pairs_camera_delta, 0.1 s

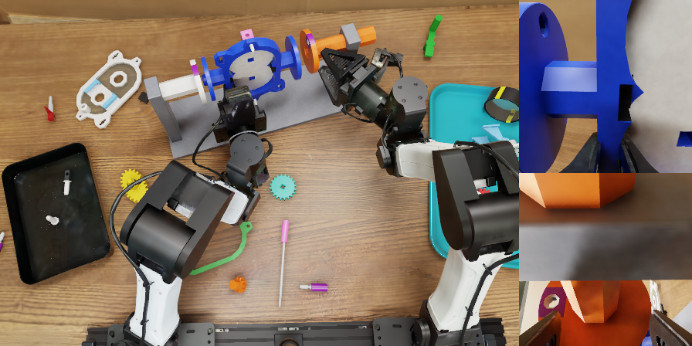R 127 -213 838, -70 -66 25, 2 33 94, 56. L -58 -162 852, -27 -91 31, 96 -26 6, 13. Camera 908, -2 -33 -94

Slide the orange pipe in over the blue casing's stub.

R: position x=+0 y=-1 z=-2 rotation rx=+0.3 ry=-0.2 rz=-0.3 grip=+1 | L: position x=+2 y=+1 z=-1 rotation rx=-0.2 ry=-0.1 rz=+0.0 grip=-13
